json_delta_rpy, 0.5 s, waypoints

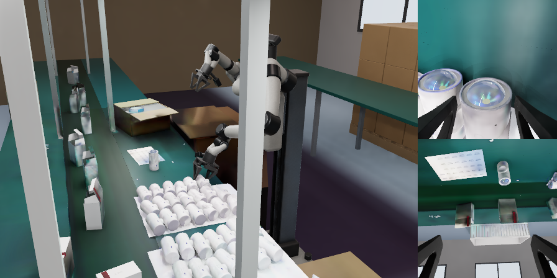R 281 -248 385, 58 2 -81, 0 100 3, 89. L 368 90 33, 42 5 -91, -90 -5 -42, 59. Camera 905 1708 853, -32 -88 -34, -94 34 0

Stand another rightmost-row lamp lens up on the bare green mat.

{"left": {"position": {"x": 0.6, "y": -0.9, "z": -0.2}, "rotation": {"roll": -0.1, "pitch": -0.1, "yaw": 0.0}, "grip": 0.38}}
